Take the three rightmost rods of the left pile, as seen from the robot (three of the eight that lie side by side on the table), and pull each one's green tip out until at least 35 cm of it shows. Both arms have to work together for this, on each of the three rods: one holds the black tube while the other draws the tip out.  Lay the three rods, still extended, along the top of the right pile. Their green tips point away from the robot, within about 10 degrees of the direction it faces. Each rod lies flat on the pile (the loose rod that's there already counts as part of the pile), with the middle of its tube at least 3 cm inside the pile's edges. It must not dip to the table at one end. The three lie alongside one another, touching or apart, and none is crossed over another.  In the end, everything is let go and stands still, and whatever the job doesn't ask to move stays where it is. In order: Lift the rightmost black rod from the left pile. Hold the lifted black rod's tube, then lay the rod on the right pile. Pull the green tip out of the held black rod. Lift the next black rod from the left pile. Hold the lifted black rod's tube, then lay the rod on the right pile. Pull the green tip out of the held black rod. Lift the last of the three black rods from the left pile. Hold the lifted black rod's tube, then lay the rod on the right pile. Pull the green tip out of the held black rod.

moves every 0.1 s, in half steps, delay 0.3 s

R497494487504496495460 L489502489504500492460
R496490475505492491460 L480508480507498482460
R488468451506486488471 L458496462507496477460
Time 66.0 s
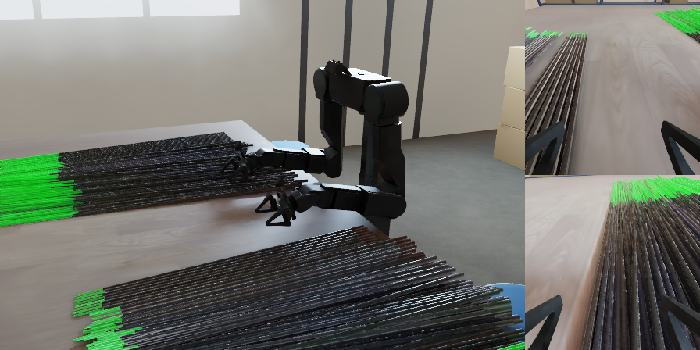C520 R466680746412534467466503594099e575680798 L503679642410532469467499594099e619680671

R484458437508482484491 L448498449509496470477
R482446431509480485500 L445500442509496470493
R483448432510480487500 L448504436511496469500
R486454433510482487500 L451512440513494465500
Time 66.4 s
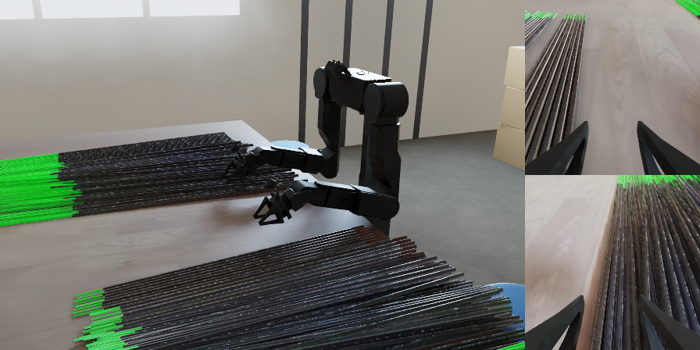C520 R466682742418546465462502592055e571681796 L499681640416544470466498594050e613681669

R487460431511482484500 L451510437513494465500
R488464426511480481500 L448508439513494465500
R485468425512480480500 L451510437513494465500
R485470428514482482500 L451514440513494465500
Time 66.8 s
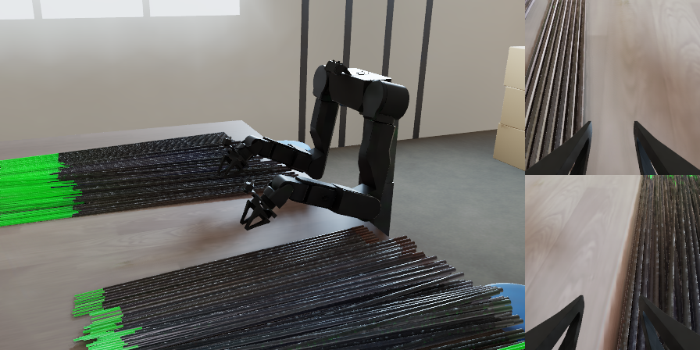C520 R464673728432560459449501586055e553679789 L488681629432568474463499593042e592676658

R486472427515482483500 L452516441515496463500
R489474427515480483500 L454520444515496463500
R488476433515482483500e418452470 L460522448514496466500
R490484455510490490500e436460489 L476522466510498474500
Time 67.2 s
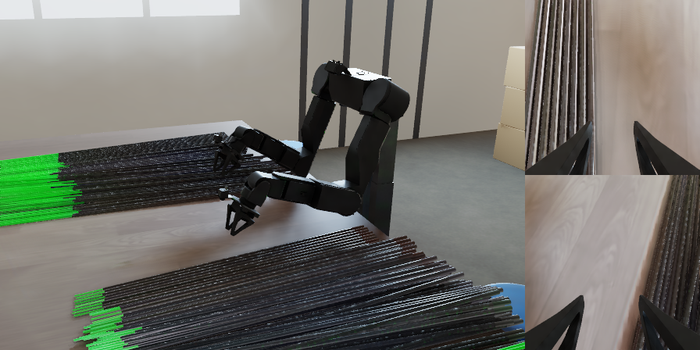C520 R462666715446574458439500579055e537674780 L477682619451584479459499591042e573666649

R489494473511492494500 L497538480507498482500
R489504493511494494500 L506546488503500488500
R488506494509496493500 L511552491503500488500
R490494490508496497500e446460529 L509540493503500490500
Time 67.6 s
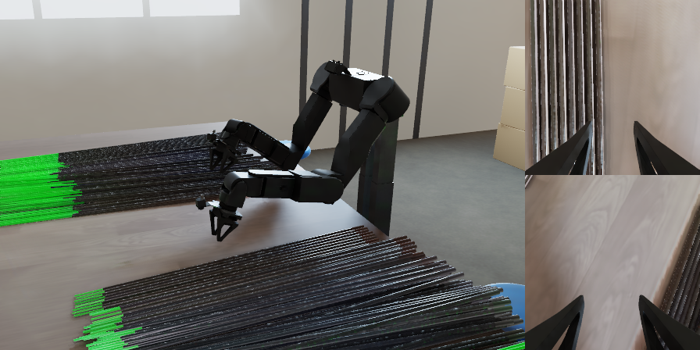C520 R461660702458581458430501571055e524666773 L468682611466593485457499590042e559653642

R484494502511498501500 L508526491
R488502504507498499500 L503516490
R490506500507498499500 L501514489500500497500
R490504500506498498500e469472516 L503514490
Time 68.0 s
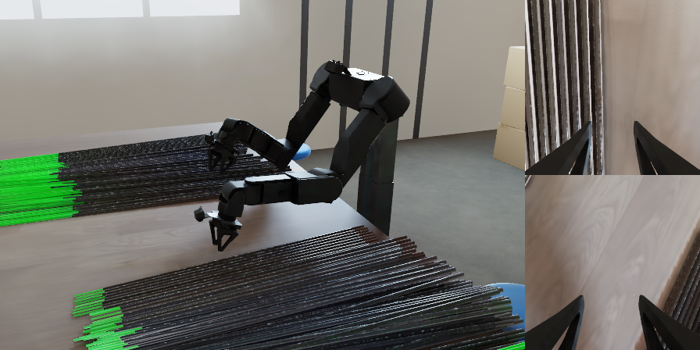C520 R461659699464584460428502569055e517661774 L470691611471595487457499590042e558652642

R488500501506498498500e465466520 L504514489501500494500
R483498511508500501500 L505514491
R489502509 L503508490
R493506508 L504502492
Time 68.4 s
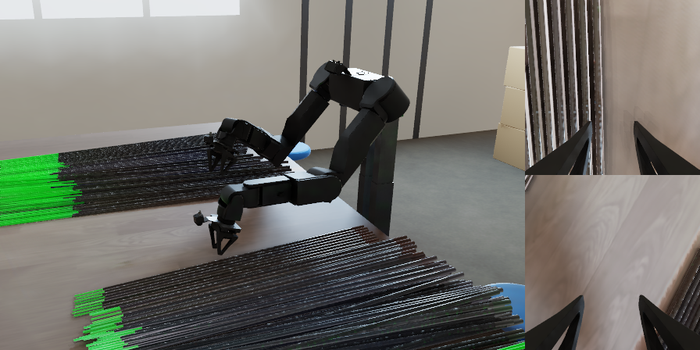C520 R462660697467586460426503567055e513657776 L469693611472595488456499590042e557652641

R493506508 L504498492
R493506508 L504498492
R493504508 L503498490
R495502506 L503498490
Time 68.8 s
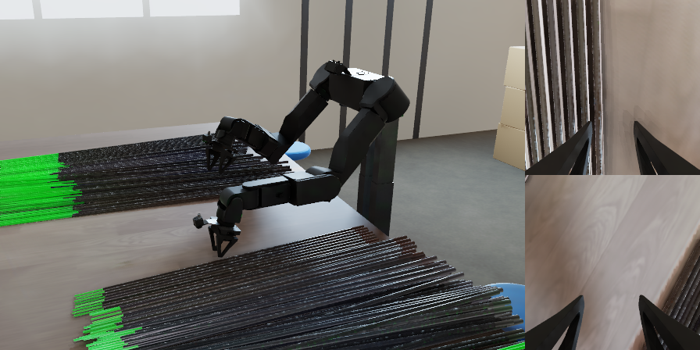C520 R460659697466586462425500567055e510654777 L469695611474596488456499590042e556651641

R495500504 L502498493
hold
hold
hold
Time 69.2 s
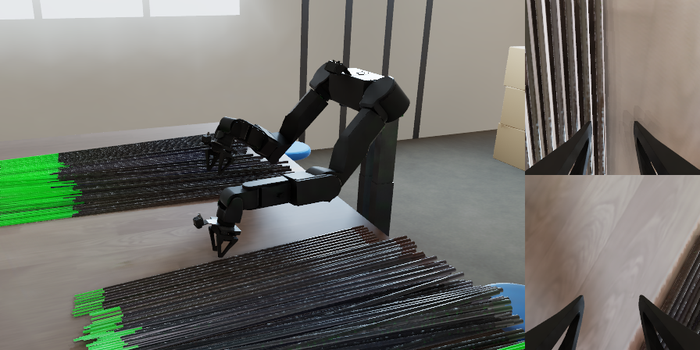C520 R459659698467587463426500567055e509654778 L470695610474596488456500590042e556651641

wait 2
L500502500500500500492
L503504500500500500492
L506508501500500497495
L508512501
L510516503
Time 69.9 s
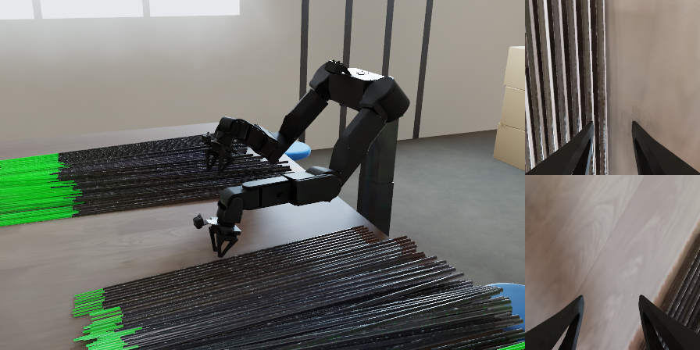C520 R459659698466587463426500567055e509654778 L470695610474596488457500590036e556650640

L514518505
L512518503500500497500
L516524505
L516526505502500496500
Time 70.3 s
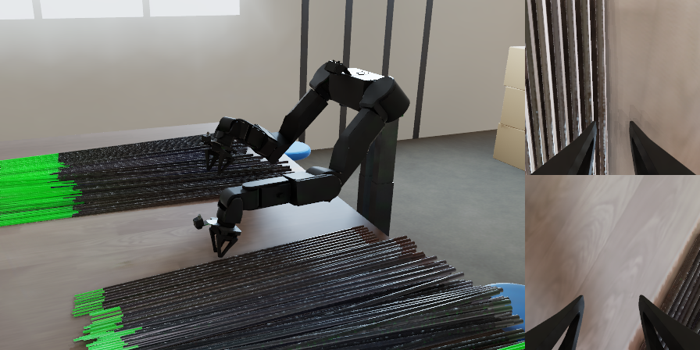C520 R459659698466587463426500567055e509654778 L470695610474596488457500590034e556650640

L518528507
L516526505502500496500
L519526505
L518524504502498496500
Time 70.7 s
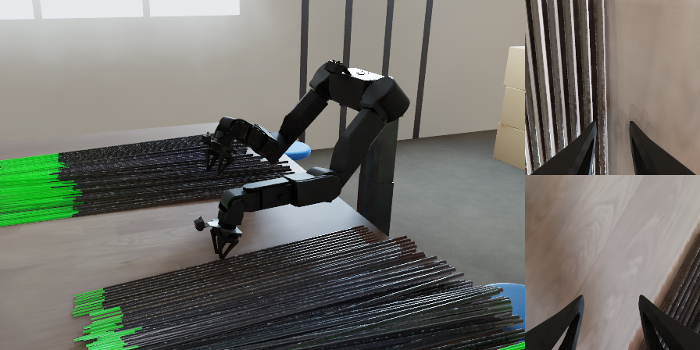C520 R459659698466587463426500567055e509654778 L471697610475596488457500590034e557651641

L519526505
L518524507502500496500
L518524507
L519526505502500496500
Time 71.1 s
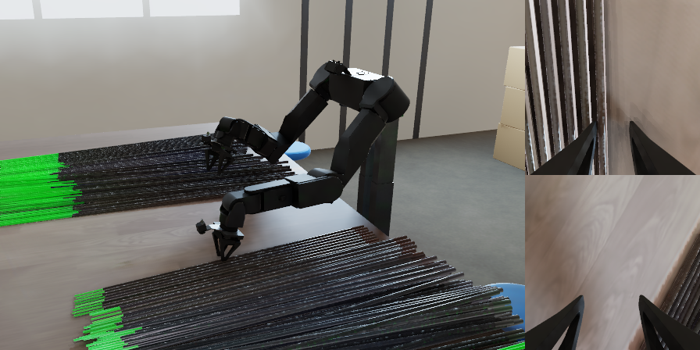C520 R459659698466587463426500567055e509654778 L473699611477597489457500590034e558652641

L519526505
L518524504
L518524504
L518524504
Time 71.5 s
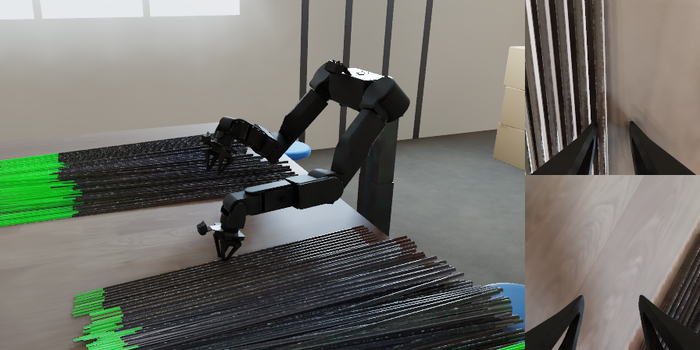C520 R459659698466587463426500567055e509654778 L473700611477597489457500590034e559653641

L518524504
L500500500500500500500
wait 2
L500498500
hold
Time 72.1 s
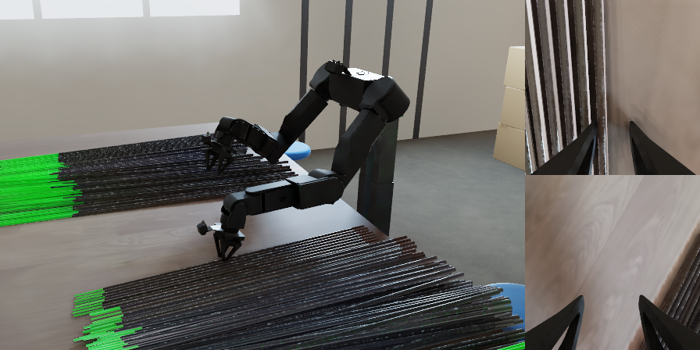C520 R459659698466587463426500567055e509654778 L473700611476596488457500590034e559653641

L500498500500500500467
L500498500500500500467
L499498498500500500481
L498498501500500500493
L498498501500500500493
L497498502501500502493
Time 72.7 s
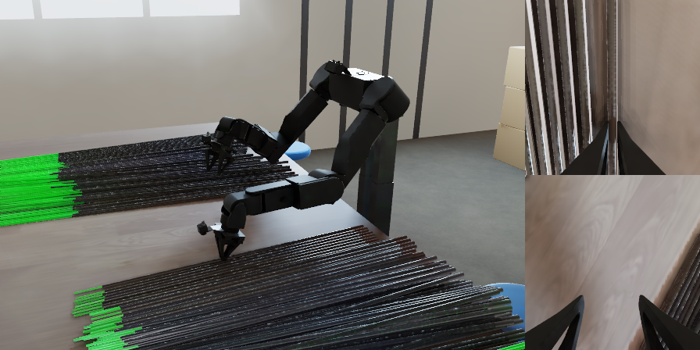C520 R459659698466587463426500567055e509654778 L473700611477597489457500590008e559653641

R505502494500498500500 L497474502
R509502485500496500500 L498448504
R512502476500492500500 L492426509503494508493
R515502468498490501500e480478503 L487414513507490512493
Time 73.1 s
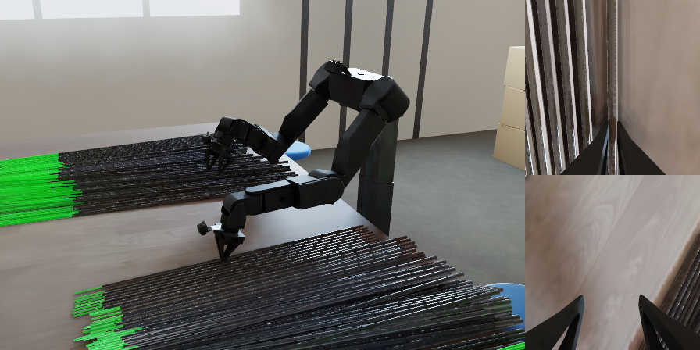C520 R459659698466587463426500567055e509654778 L474700611478597489457500590008e559653641

R515500471497490500500e475472507 L487424515510490513493
R513502477505488504500 L486448521515484516493
R512502476500492500500 L485464532520480520493
R517506464500488500500 L485476539522478521493
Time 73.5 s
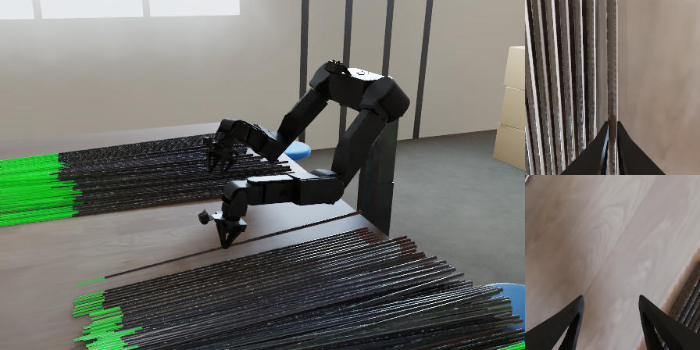C520 R462660693469586460422501563055e508652777 L475689612478597492453497588008e559653642

R522504457499486498500e479474489 L491484540524476522493
R526500449499486498500e473468485 L494486538524476522493
R521496458504486505500 L492482532520476522493e510524530
R514504469500490500500 L492478532520476525493e512524529
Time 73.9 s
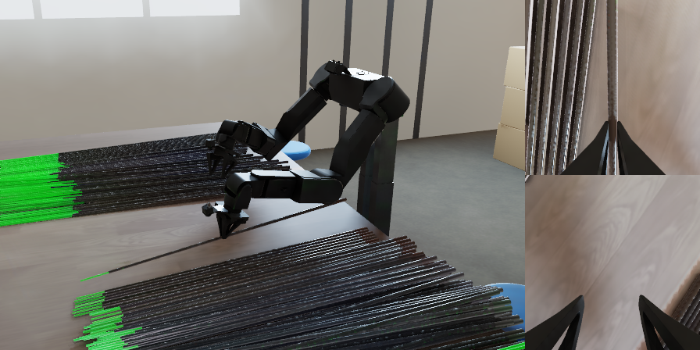C520 R463661689471587459419500558055e505649777 L474683616469595500441480578008e559656646

R523510462499488498500 L495480529516478523493
R527506454499486498500e484476479 L493480536518478527493
R531498445499484498500e480468475 L491480537518476527493
R521494456501486504500 L495480532518476527493
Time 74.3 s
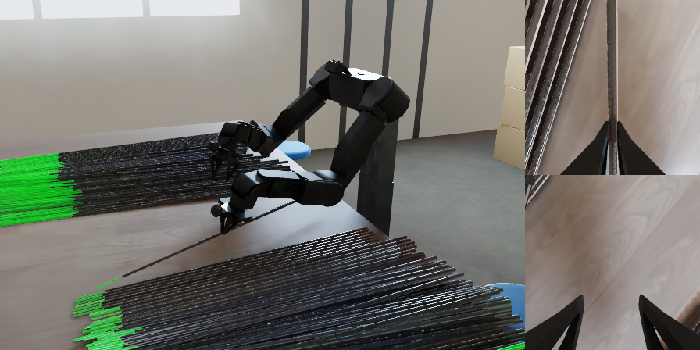C520 R466661683473587458414499551055e502645775 L473682621456589507432461562008e561661652

R518500458498488501500 L495478532516476528493e516524541
R530506451499486498500 L498478530514474527493e519524538
R532502447499484498500e489476466 L501482527508476524493
R531496448499484498500e485470468 L494478538512478529493
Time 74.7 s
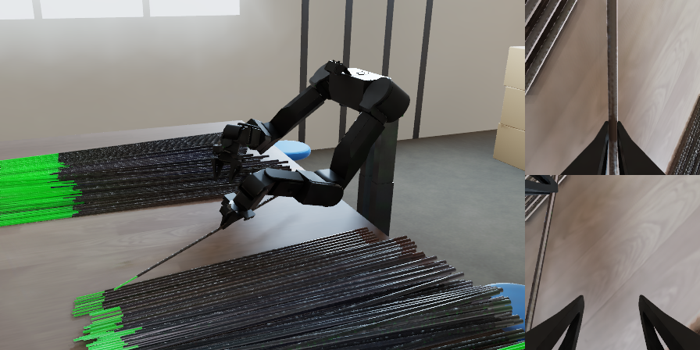C520 R469662677477587456410498544055e499640772 L472679627440579509431442544008e562666661

R521496456501486502500 L492476539513476530493
R530516444499484498500 L501480527511476527493e519520551
R539534437499482498500 L503484520508480524493e526518533
R540538441500482497500 L507486512501486517493
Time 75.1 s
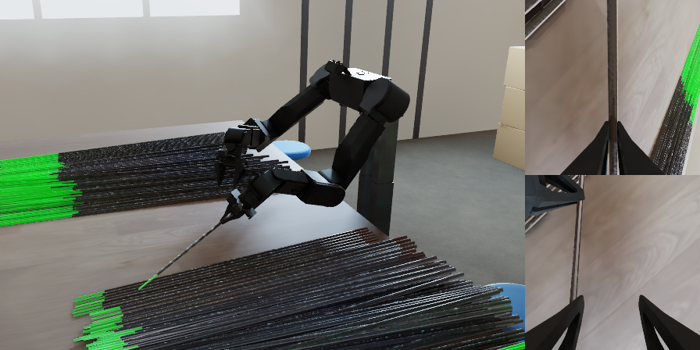C520 R473663670481587454406498535055e497637768 L471677632426567503436428528008e566670670

R527536464500490497500e505496471 L501484512501492512493
R515534481e503500485 L495486514502498506493
R510530490 L498490504e512504476
R508524491 L500490497e517504467
